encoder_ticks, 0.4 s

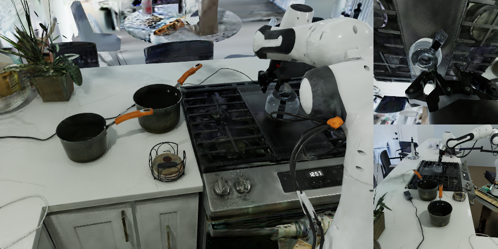R joints -24 15 -28 -100 14 127 -21, 461 -518 154, 20 -15 -97, 59 80 0, 52. Camera 79 488 762, 49 -62 -61, -78 -62 0
1774,2215,1728,914,2204,3497,1810,52

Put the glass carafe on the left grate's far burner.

1825,2124,1693,834,2110,3506,2001,53
